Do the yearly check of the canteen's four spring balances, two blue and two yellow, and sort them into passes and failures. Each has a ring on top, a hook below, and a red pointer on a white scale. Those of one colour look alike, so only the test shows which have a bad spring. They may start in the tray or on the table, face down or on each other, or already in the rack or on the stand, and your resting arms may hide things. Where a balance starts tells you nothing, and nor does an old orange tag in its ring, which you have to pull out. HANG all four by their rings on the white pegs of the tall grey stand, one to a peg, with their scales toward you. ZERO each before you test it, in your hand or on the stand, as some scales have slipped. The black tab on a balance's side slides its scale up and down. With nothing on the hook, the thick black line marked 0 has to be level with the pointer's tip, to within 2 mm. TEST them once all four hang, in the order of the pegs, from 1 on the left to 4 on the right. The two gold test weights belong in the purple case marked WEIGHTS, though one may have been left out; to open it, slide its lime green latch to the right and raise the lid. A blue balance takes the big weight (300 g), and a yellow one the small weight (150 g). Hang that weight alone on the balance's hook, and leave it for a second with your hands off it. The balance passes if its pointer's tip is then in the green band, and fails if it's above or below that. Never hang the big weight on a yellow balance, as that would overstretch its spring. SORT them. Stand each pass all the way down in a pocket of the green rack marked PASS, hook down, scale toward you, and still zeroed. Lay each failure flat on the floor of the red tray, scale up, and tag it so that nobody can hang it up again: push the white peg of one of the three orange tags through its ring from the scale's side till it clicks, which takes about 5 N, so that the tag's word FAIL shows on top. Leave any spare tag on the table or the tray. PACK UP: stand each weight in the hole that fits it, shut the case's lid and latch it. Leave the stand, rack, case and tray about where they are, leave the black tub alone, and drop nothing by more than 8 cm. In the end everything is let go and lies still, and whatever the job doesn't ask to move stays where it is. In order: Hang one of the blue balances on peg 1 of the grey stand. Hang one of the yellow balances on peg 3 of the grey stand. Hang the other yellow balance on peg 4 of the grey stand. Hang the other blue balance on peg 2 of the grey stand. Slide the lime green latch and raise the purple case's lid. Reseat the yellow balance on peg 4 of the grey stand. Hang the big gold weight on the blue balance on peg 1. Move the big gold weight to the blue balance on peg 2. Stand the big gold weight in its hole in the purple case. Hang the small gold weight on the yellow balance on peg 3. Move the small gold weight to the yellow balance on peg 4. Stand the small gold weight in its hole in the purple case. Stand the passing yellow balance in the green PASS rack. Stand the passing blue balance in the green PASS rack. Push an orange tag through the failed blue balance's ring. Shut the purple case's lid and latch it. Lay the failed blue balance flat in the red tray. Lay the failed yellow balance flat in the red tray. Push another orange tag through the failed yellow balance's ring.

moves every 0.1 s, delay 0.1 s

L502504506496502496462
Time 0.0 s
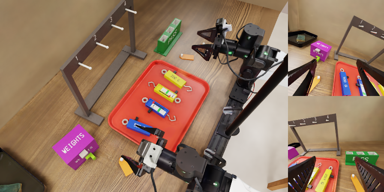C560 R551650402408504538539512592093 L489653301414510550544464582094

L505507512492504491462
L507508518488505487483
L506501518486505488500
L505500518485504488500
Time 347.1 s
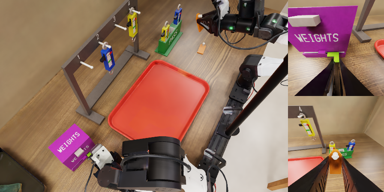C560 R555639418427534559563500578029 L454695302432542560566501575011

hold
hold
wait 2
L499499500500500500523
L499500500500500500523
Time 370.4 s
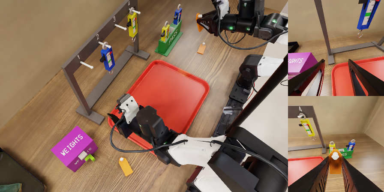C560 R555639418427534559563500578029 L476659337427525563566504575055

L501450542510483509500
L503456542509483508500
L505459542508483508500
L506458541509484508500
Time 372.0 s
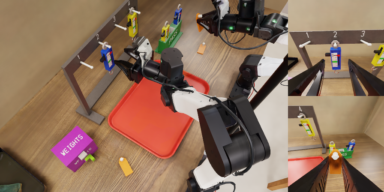C560 R555639418427534559563500578029 L481633366414502551551501586055

L495496503502497500500
L496498502501497500500
L497500500
L498499500
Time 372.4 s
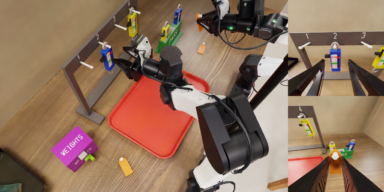C560 R555639418427534559563500578029 L480632367413501550550501587055

hold
hold
hold
hold
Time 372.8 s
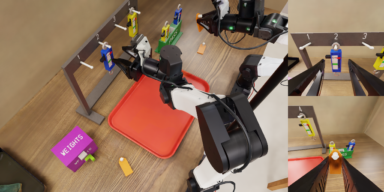C560 R555639418427534559563500578029 L479631367413501549549500587055

L490501505501500500500
L480501510
L474501513502500499500
L475500516
L482499515502504499500
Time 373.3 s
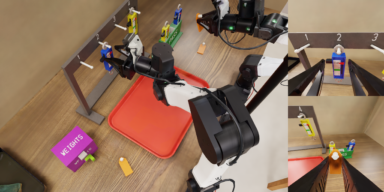C560 R555639418427534559563500578029 L472632369411501545545499589055

L487501513500504499500
L495503510499504499500
L499503508499504500500
L502503505499504500500
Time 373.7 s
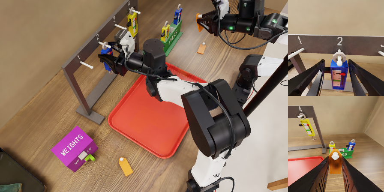C560 R555639418427534559563500578029 L467631372411500545545498589055

L502502504499504500500
L502502504500503500500
L502501503
L501501503
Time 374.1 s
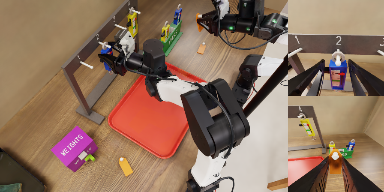C560 R555639418427534559563500578029 L467631373412500547547498588055

L501501502
L501502501500501500470
L500502500500500500470
L500502499499500499486
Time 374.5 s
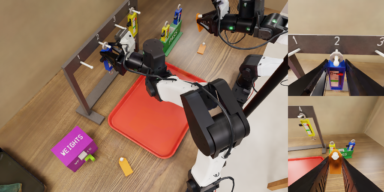C560 R555639418427534559563500578029 L468631373412500548548498588038

L500502499499500499490
L500502500499500499490
L500502500499500499490
L511498497500501500490
L523493494500502500490
L531494487
L536495482
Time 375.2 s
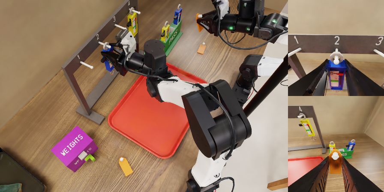C560 R555639418427534559563500578029 L470631372413501549549498587036

L540496480502503496490
L543495479503505492490
R495496495504495502490 L536485481507507488490
R490491490508491503490 L528478485511509485490
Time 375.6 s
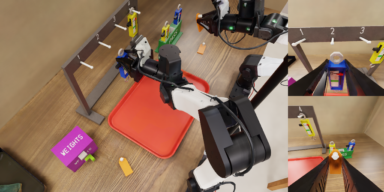C560 R555638418427533560563500578029 L483633366417511555555499584036

R484489484513486505490 L523480491512511482490
R481493479515483504490 L523481497513513480490
R479495477516481503490 L523476501514514479490
R478495476516481503490 L522468502516514479490
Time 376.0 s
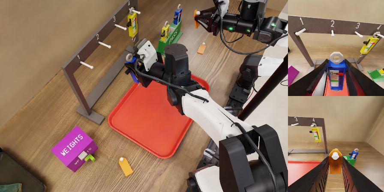C560 R550632415418518554554494584029 L489635363426527561561488579036

R477494475516480503490 L522464501517513479490
R476497475516480502490 L523465502516513479490
R476499474517480502490 L524467502515514479490
R477499472517480502490 L525467502514514479490
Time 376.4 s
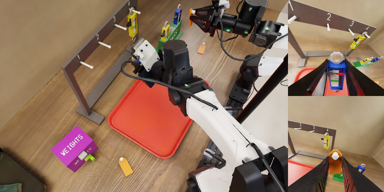C560 R543626409408501540539481590029 L496632361442540571564468570036

R479498470517480502490 L526467501513514479490
R480497470518481502490 L528466501513515479490
R481497470518481502490 L528467500512515479490
R481498470518481502490 L529467499512515479490
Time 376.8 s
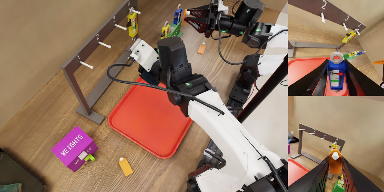C560 R535620400403487519523464591029 L503629360465549580560447559036

R482498469518481503490 L530466499512515479490
R483497468518481504490 L532466499511515479490
R484495468519481504490 L532466498511515479490
R484493468519481505490 L532467497511515479490
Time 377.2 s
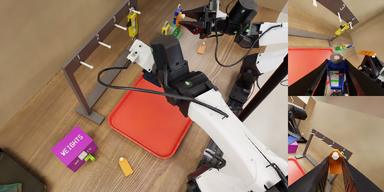C560 R530617393402480500510451587029 L509626359485552584553432551036

R484489469519481506490 L531468496511515478490
R485482468520481509490 L532467495510516478490
R485481469520481509490 L532467495510516478490
R485484469520481509490 L532468495510516479490
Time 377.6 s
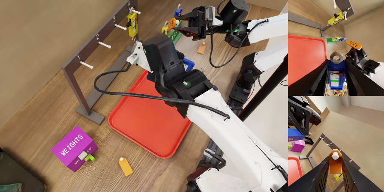C560 R524615384405476478498437577029 L517621357507549587539418542036

R485485470520481510490 L531471494509516478490
R485486470519481510490 L531472493508516477490
R485488470519481510490 L530472493507517477490
R486488471519482510490 L530472493507517477490
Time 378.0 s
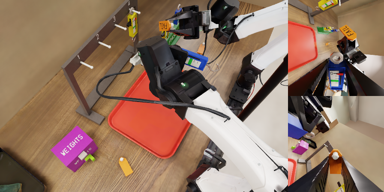C560 R517611375416473453491422562029 L525616355532539586521408533036

R486489472519482511490 L529472492507517477490
R486490473519482512490 L529472490506517477490
R486491473519482512490 L522471490505517478490
R487492474518482511490 L515470491505517480490
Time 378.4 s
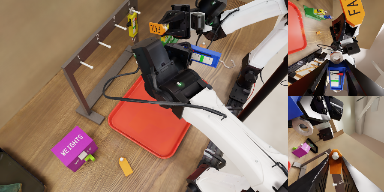C560 R512608368427475436489412547029 L531611353550528582505405529036

R491491474517483512490 L503471495505512487490
R495493477515485510490 L496473498506508494490
R498495480513487509490 L493476499507506499490
R499497486509491506490 L496481499507505502490
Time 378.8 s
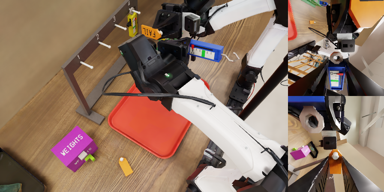C560 R508605361442479421492405531029 L531606352560520577491406531036

R501499489505495504490 L500486499508504503490
R503499492503498502490 L502488499507503504490
R504498493 L503489498506502503490
R506496493 L503490498505502503490
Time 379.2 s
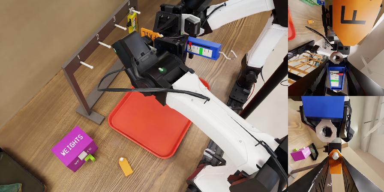C560 R509605358447482417493404525029 L529605352562518577491405530036

R509494492 L503490498505502502490
R510495492 L503491498505502502490
R507498494 L502493498503501502490
R503500497 L502495499
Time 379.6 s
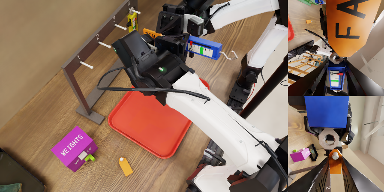C560 R511603356449482416495403524029 L530603352563517576493404527036

L501497499
hold
hold
hold
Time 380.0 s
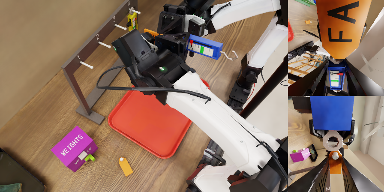C560 R511603355449483416495403523029 L530602352563516576494404526036

hold
hold
hold
hold
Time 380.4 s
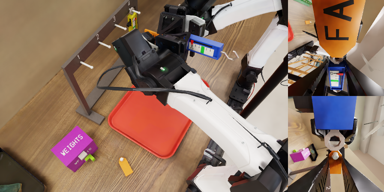C560 R511603355448482417495403524029 L530602352563516576494403525036

hold
hold
R507499498
R513499497499500500490
R512497497
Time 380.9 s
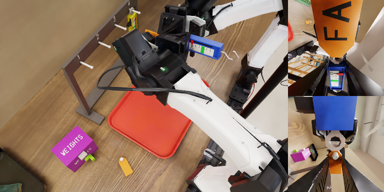C560 R513604355447482417494403524029 L530602352563516576494403525036

R511497497
R510498497498500500490
R510498497
R507498498
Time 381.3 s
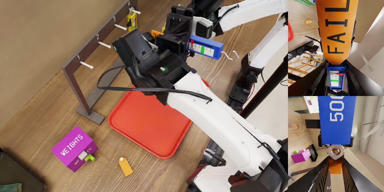C560 R517603353447481417496403525029 L530602352563516576494403525036

R507498499498501499490
R507498498
R508497498
R507498498
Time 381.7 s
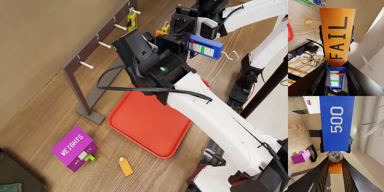C560 R519602353447480418497403525029 L530602352563516576494403525036

R504500499
R503500500
R502500500
hold
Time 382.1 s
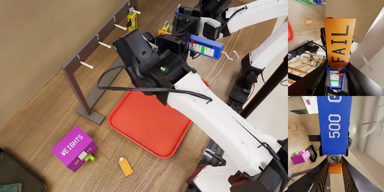C560 R520602352446480418497404526029 L530602352563516576494404526036

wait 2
L498499497
L496499495
L493498494
R499499503 L491497495
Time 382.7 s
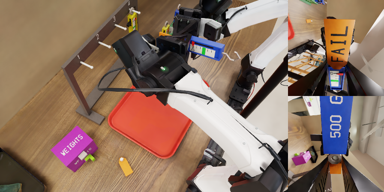C560 R521602351448480417495403526029 L531602350563518576493404528036

R498499504 L489497495503500501490
R498499504 L490497496504501501490
R498499503 L493498499504501501490
R498499504 L492498500504500501490
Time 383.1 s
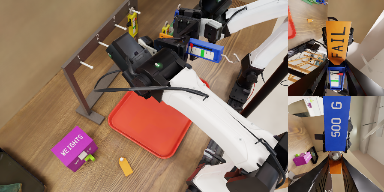C560 R521603351448481417495404526029 L529602349563518576493404528036

R498499504 L493498500
R498499504 L493498500
R498499504 L493498500
R498499504 L493498500
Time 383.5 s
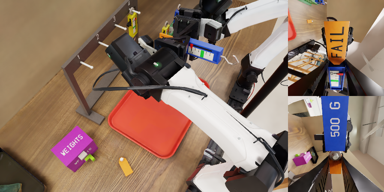C560 R521603351448480417495404526029 L529602348563518575495404527036

R498499504 L493498500
R498499504 L493498500
R498499504 L493498500
R498499504 L493498500
R498499504 L493498500
R498499504 L493498500
R498499504 L493498500
R498499504499502501519 L493498500
R498499504499502501519 L493498500
R498500502499501500512 L495498500
R499502498 L502499502
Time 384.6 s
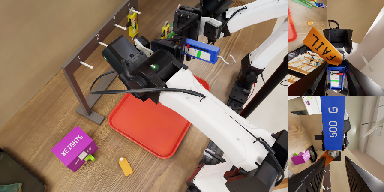C560 R521602352446479418496404527046 L527602348561517577494404526036

R500502497 L502499501
R500502497 L503499501
R503508511500500499500 L502499501
R506514525500501498500 L502499501
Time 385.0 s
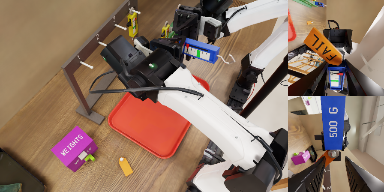C560 R521601353446478419499404527047 L527601348562516577493404526036

R504517527500501494500
R509519526494503489500
R516517526490506489500
R515514524487509488500 L503515503496501503490
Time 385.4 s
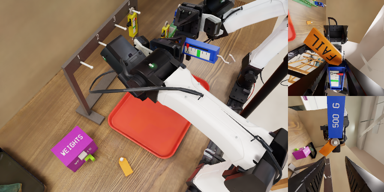C560 R523606362441477423498405530047 L527601348562516577493404526036

R513507520485511489500 L505530506491502506490
R509499513489510493500 L504534506490502507490
R507499515488511493500 L499543505487501511490
R507500518488513494500 L495550504484500514490
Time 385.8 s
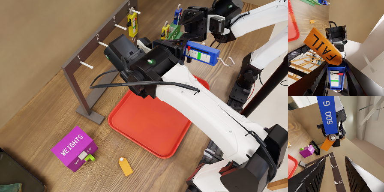C560 R528610368430475432490410543047 L528606350564522574497405531036

R506500516489512496500 L495545503486500513490
R506501517489512496500 L493548501484500515490
R507503519487514494500 L493552499482500516490
R506502516489512495500 L494547499484500513490
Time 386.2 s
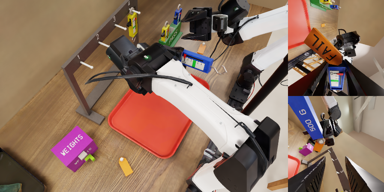C560 R530612372421473445490417554047 L527617352560538570509410542036

R507500517489512496500 L492550498482500513490
R506504520488513495500 L490554497481500515490
R505504517489511495500 L491548497483500513490
R506503518489512496500 L489550496482500514490
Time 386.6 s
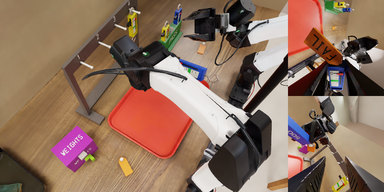C560 R533614378412473460493426567047 L525630353554557562522420555036

R506506521487514495500 L487552496481500515490
R506505518490512496500 L489547495483500513490
R506504519489512496500 L488550494482499514490
R506507522488513495500 L486552493481499516490
